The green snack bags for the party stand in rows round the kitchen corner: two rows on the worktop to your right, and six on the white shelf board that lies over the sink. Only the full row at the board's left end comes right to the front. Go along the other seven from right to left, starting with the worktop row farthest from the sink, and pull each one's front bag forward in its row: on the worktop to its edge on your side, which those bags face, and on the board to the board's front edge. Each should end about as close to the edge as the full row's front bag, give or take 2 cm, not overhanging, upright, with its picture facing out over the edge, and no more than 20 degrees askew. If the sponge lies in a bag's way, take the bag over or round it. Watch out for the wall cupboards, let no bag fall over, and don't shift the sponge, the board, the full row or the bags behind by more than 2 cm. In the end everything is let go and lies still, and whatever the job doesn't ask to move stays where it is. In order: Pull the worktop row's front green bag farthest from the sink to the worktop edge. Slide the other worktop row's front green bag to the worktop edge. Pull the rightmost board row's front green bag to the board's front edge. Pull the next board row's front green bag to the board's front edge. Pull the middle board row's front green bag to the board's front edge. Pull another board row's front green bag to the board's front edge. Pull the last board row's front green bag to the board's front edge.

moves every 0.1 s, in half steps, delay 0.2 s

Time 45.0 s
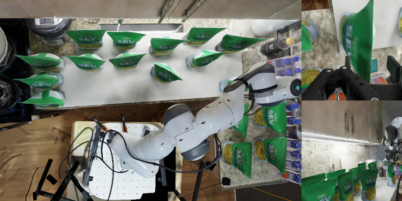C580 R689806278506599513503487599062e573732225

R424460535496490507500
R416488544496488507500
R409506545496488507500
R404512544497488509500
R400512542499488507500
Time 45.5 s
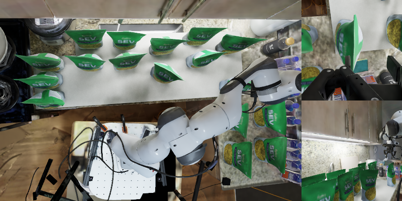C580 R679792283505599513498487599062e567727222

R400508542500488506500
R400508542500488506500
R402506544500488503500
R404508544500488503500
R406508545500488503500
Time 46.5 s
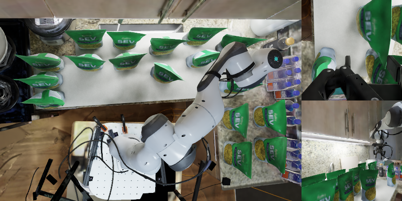C580 R645791302499599512484488598062e554720218

R454508519499494501500
R458508518
R461508517
R468508516500496500500
R473508513
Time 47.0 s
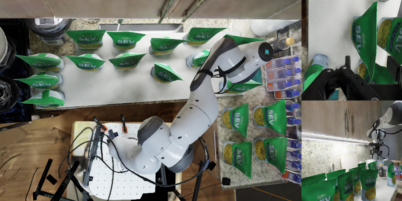C580 R636790307498599511480488597062e551719216

R476508510
R477508509500498503500
R477508509
R479508507499496501500
R483508506
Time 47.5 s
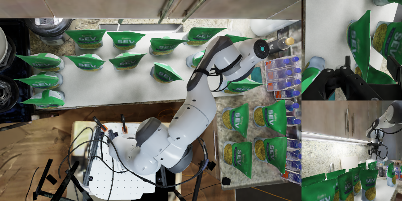C580 R632790310498599512478488597062e549719216

R487508504
R490510502
R493510499
R493510499
R493508499
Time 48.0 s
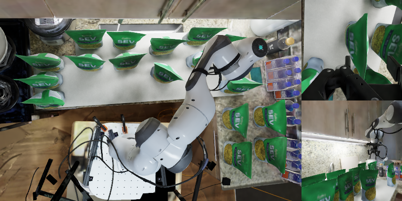C580 R630790311498599512477488597062e549718216

R494506500
R497504500
hold
hold
R504500499
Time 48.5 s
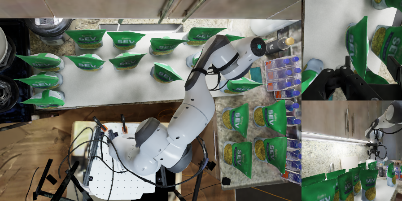C580 R629791311497599511476489596062e549718216

hold
hold
hold
hold
R511524508501500501493
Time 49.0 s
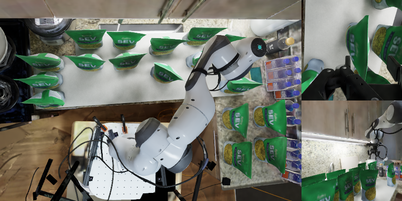C580 R629791311497599511477489597062e549719216

R523548514501500501493
R533574521501500501486
R539590526501498501491
R531578528501498501493
R522574527
R512568525503496503500
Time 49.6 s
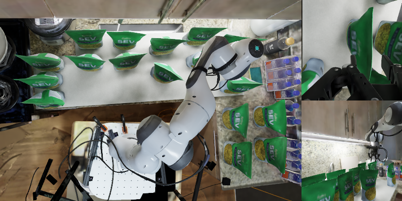C580 R633800312499599511478489597045e551720218

R506548520504494504500
R503548517504494504500
R503544517504496504500
R502546516504496504500
R503538514504496504500
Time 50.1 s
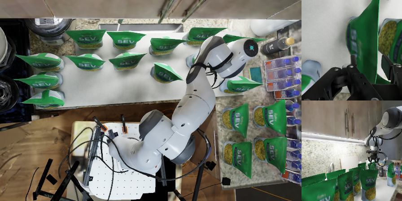C580 R635811314499599510478490597045e553722222

R503526514504496504460
R504514513504496504460
R503508511503494503460
R504506510503494503468
R504506507501494504477
